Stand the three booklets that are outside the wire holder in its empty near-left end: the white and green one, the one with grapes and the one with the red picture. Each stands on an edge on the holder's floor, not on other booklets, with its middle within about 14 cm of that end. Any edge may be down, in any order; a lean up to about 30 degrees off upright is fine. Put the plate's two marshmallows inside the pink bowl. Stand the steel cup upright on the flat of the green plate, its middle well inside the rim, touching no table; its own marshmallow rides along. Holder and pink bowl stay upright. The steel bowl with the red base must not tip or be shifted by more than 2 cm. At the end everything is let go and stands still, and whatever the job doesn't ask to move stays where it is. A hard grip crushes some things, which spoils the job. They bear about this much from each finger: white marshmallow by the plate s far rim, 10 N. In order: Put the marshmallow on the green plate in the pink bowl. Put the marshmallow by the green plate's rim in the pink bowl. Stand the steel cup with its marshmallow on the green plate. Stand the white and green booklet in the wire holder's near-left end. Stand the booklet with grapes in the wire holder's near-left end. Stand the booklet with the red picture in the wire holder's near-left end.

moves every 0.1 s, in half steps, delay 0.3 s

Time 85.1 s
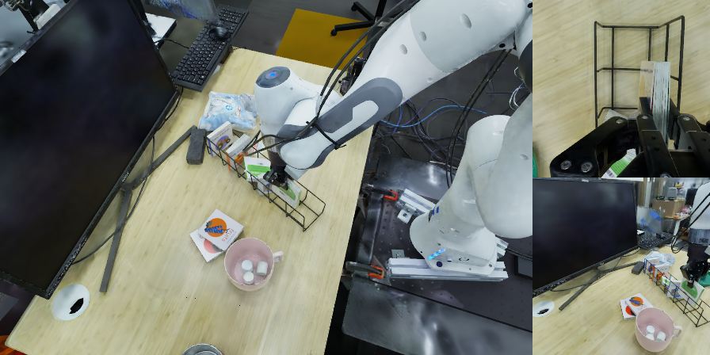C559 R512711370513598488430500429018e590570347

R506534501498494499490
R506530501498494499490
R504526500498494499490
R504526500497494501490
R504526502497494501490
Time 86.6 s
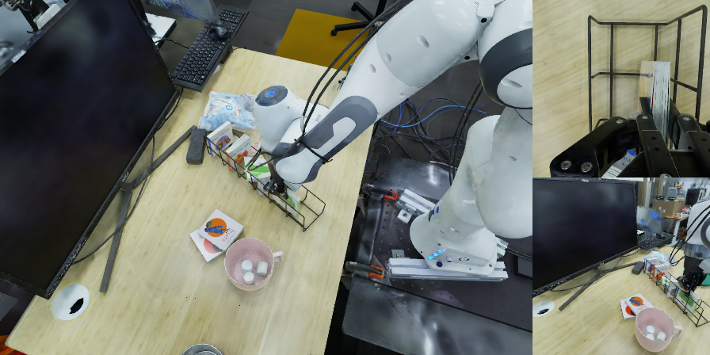C559 R512722370514598488430501428018e580573348

hold
hold
hold
hold
hold
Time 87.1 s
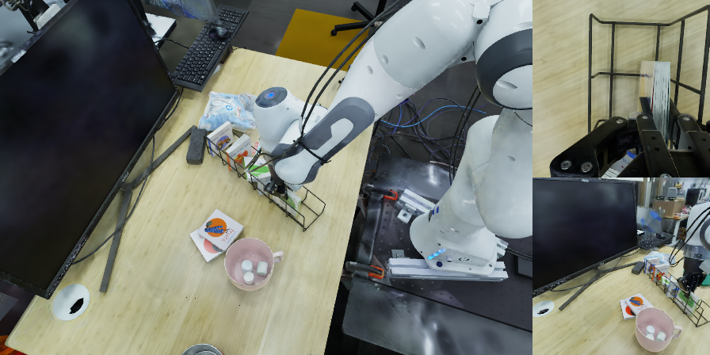C559 R512723370514598488432501427018e580573349

hold
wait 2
R501498498500500500514
R501498498500500500508
R500498500500500500508
hold
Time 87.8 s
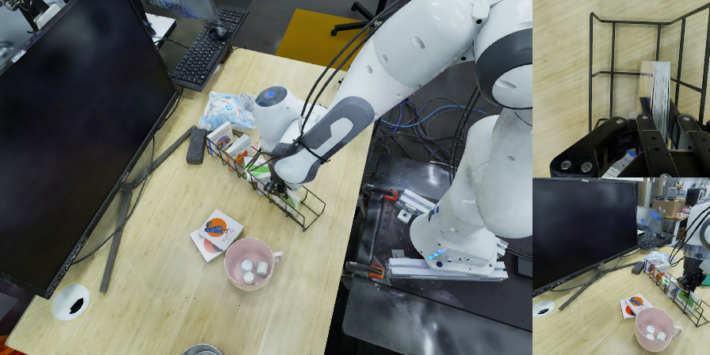C559 R512723370514598487432501427018e580574349

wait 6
R503482499
R503466499
R503438499500502500500
R504414500
R496414498505520498500
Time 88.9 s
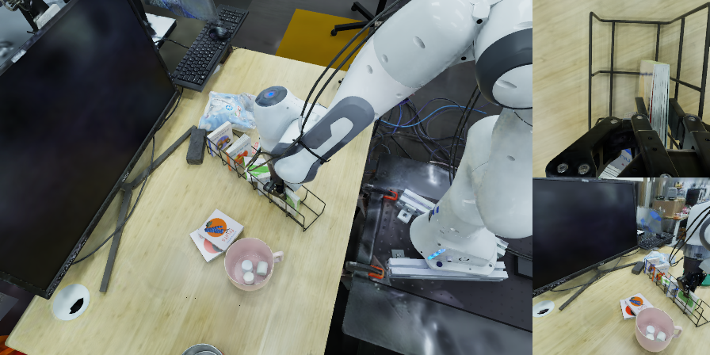C559 R512723370514598487432500427026e580573349

R487424498510536498500
R478450496511548496500
R470472493511554496500
R463492489512556494500
R458502487512556494500
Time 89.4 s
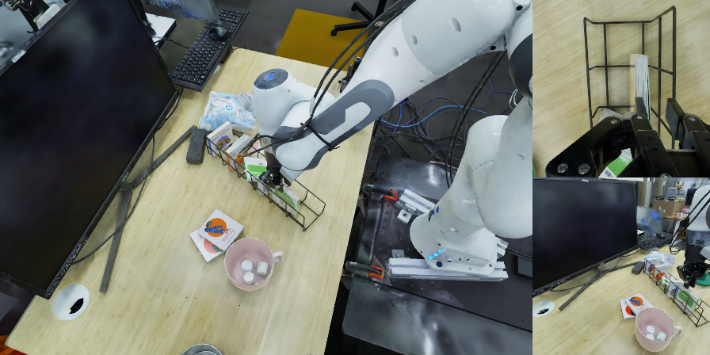C559 R509711370511599487425499434026e588570348

R451512486511556496500
R446520488511558496500
R441530490511558496500
R438534491510558498500
R436540490510558498500
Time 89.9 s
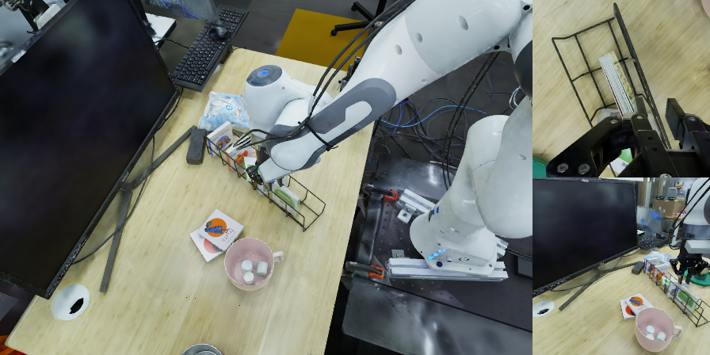C559 R502707368507599489407502464026e588570347

R437542488510560498500
R437546488510560498500
R438548486510560498500
R440550487509560500500
R441550490509560500500
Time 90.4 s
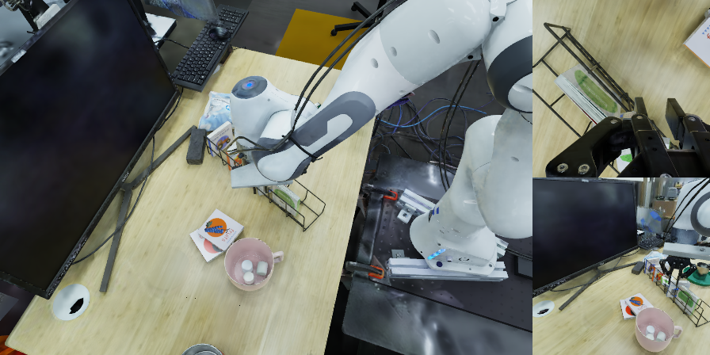C559 R493711366504600492400504499026e580573346

R444552491509560500500
R447552495509558500500
R459542498507542499500
R465540499507538499500
R469538501506534501500
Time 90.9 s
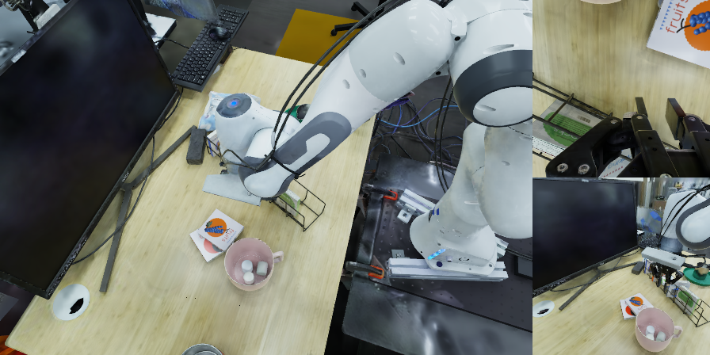C559 R483718364502600495406503534026e571578345

R473534501506530501500
R478532500506526501500
R482530500506522501500
R484530501504520500500
R487528500504520500500
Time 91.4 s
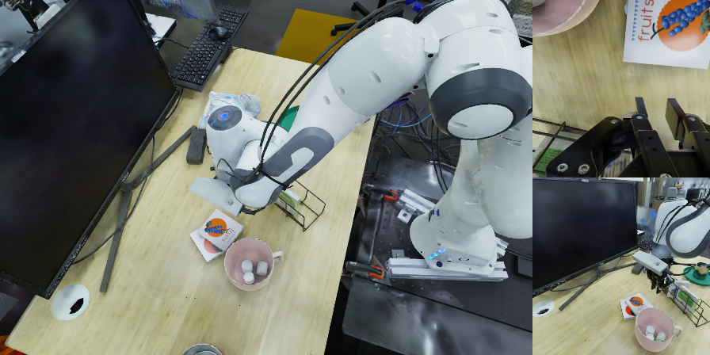C559 R478724363501600497415502553026e565582344

R487528500504518500500
R488526501506516501500
R490520502505512503500
R492516503504508502500
R493512501504506502500
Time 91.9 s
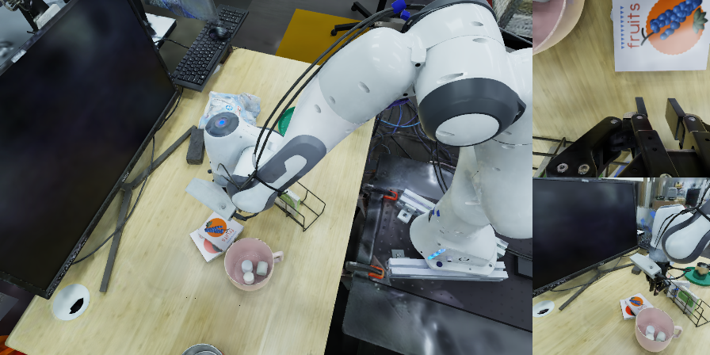C559 R477727363501600498421502562026e562584343

R495508502504506500500
R495508502
R495508502
R496508500
R497506501
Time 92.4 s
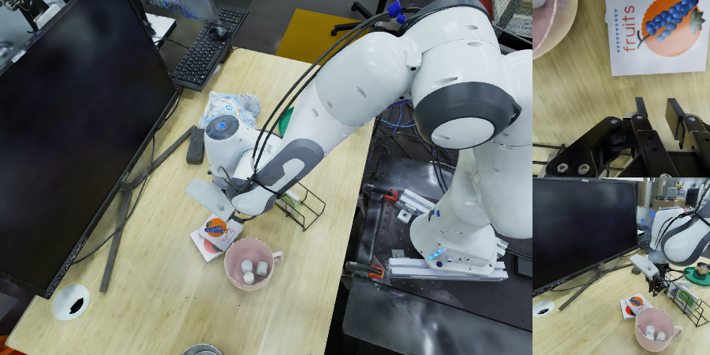C559 R476729363500600499423501564026e560585342

R497504501
hold
hold
hold
hold
